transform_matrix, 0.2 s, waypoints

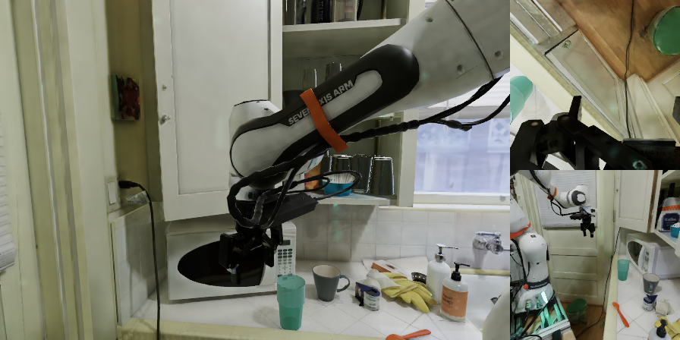R 396 167 295, 7 -5 -100, -17 98 -6, 88. Camera -71 447 573, 85 -52 -11, -52 -85 -1
matrix: -0.983 -0.171 0.070 0.396 -0.175 0.983 -0.051 0.167 -0.060 -0.062 -0.996 0.295; gripper: 0.088

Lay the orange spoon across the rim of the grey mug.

matrix: -0.992 0.058 0.111 0.388 0.044 0.991 -0.123 0.111 -0.117 -0.117 -0.986 0.273
